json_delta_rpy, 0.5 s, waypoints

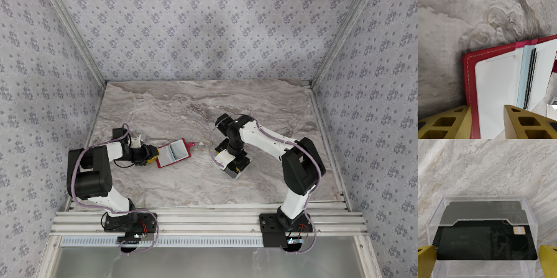R 233 -93 76, -9 8 -99, 69 72 0, 84. L 282 234 21, 28 -64 -71, 26 -66 70, 24. Camera -167 -1 955, 50 0 -87, 0 -100 0

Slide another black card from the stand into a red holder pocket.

{"right": {"position": {"x": -1.7, "y": -3.8, "z": 6.3}, "rotation": {"roll": 0.1, "pitch": -0.1, "yaw": 0.7}, "grip": 0.88}, "left": {"position": {"x": -6.0, "y": 0.9, "z": -7.9}, "rotation": {"roll": 1.0, "pitch": 1.5, "yaw": 0.0}}}
